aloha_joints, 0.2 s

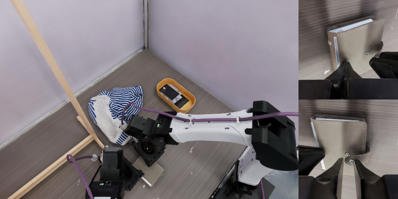R joints 26 99 65 -42 -5 25, 278 -131 48, 18 20 -96, 4 -98 -20, 16. L joints -46 118 81 -24 14 -53, 277 -78 34, 15 -49 -86, 3 -86 50, 0. Camera 148 6 759, 38 -39 -84, -71 -70 0
[-0.798, 2.056, 1.405, -0.423, 0.237, -0.932, 0.00, 0.455, 1.721, 1.128, -0.725, -0.095, 0.443, 0.18]

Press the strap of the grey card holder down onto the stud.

[-0.796, 2.064, 1.390, -0.438, 0.215, -0.928, 0.00, 0.464, 1.715, 1.115, -0.701, -0.108, 0.453, 0.26]
